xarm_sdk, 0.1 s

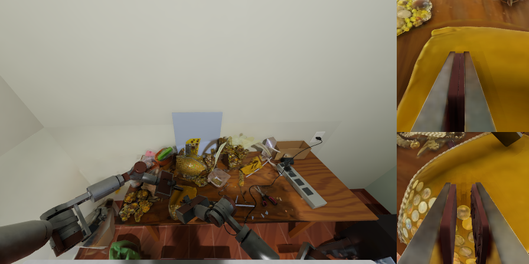R 426 90 84, 52 53 -67, 61 -78 -15, 9. L 526 113 53, 2 -83 -56, -100 -2 0, 0. Base. Camera 58 1 876, 80 0 -61, 0 -100 0
right.set_servo_cartesian([425.5, 89.9, 83.6, -167.7, -46.5, 28.9])
right.set_gripper_position(88)
left.set_servo_cartesian([525.6, 113.2, 53.2, -179.8, -55.8, -88.8])
left.set_gripper_position(0)
base.move(0.0, 0.0, 0.0)

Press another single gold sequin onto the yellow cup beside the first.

right.set_servo_cartesian([425.5, 90.1, 82.7, -167.8, -46.5, 29.0])
right.set_gripper_position(46)
base.move(-0.1, 0.0, 0.0)
